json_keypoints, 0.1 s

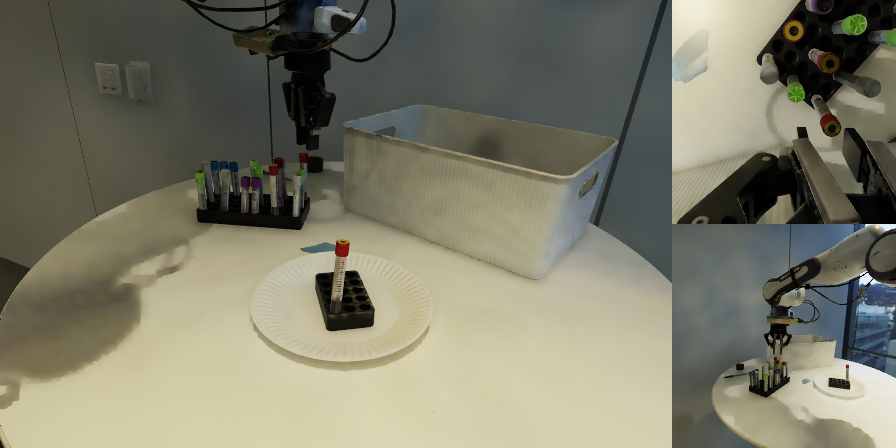R 628 -20 134, 0 0 -100, 57 82 0, 30. Camera -57 -355 346, 83 34 -44, 39 -92 3
{"arm": {"points": [628.3, -20.4, 254.5, 614.0, -40.4, 134.4, 642.9, 0.8, 134.6]}}

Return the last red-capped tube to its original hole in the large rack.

{"arm": {"points": [581.8, -46.5, 273.5, 564.6, -66.6, 153.8, 593.1, -25.9, 153.2]}}
